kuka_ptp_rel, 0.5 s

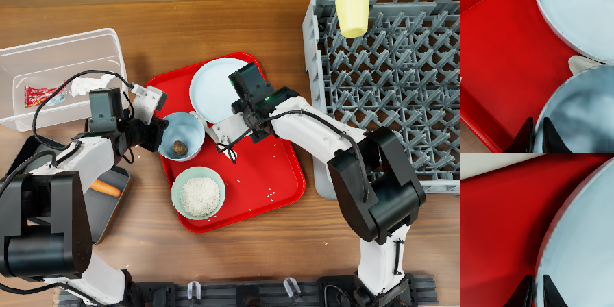R joints 30 119 78 -28 1 -91, 396 -17 32, 31 18 -93, 80 48 36, 10. L joints 3 103 48 -3 28 21, 390 181 42, 48 -46 -75, -51 -84 19, 8. Camera 40 23 891, 30 0 -95, -3 -100 -1

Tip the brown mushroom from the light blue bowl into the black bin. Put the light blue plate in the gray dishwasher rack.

R: PTP_REL {A1 -0.09, A2 -1.08, A3 0.06, A4 -0.64, A5 -0.18, A6 0.07}
R: GRIP(0.0)
L: PTP_REL {A1 -0.07, A2 -1.09, A3 -0.05, A4 -0.30, A5 -0.05, A6 -0.15}
L: GRIP(0.0)
